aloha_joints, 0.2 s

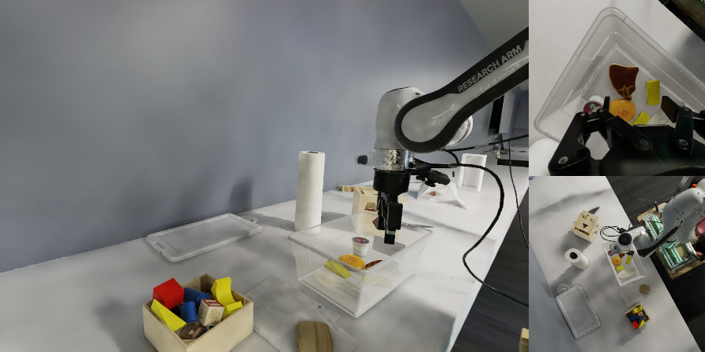R joints 1 -25 -6 -156 -5 131 -34, 371 -36 103, 0 -1 -100, -55 83 -1, 80. Camera 135 594 359, 72 -67 -19, -67 -74 3
[0.022, -0.443, -0.113, -2.721, -0.096, 2.286, -0.589, 0.91]

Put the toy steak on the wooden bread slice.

[0.021, -0.422, -0.139, -2.735, -0.102, 2.327, -0.654, 0.91]
